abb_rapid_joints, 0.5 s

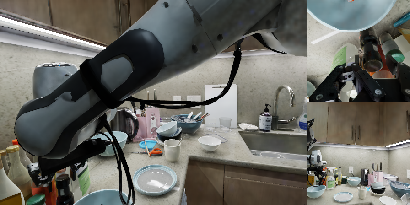R joints 48 42 -16 -80 3 138 28, 659 458 296, 31 5 -95, -18 98 0, 56. Camera 172 470 585, 79 -59 -16, -60 -80 -4
MoveAbsJ [48.4,42.3,-15.7,-79.8,2.6,137.9,27.7], vmax, fine, tool0;
g_MoveTo 55.9;

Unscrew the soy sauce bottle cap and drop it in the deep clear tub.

MoveAbsJ [48.4,42.1,-15.6,-79.9,2.4,137.5,28.0], vmax, fine, tool0;
g_MoveTo 15.2;
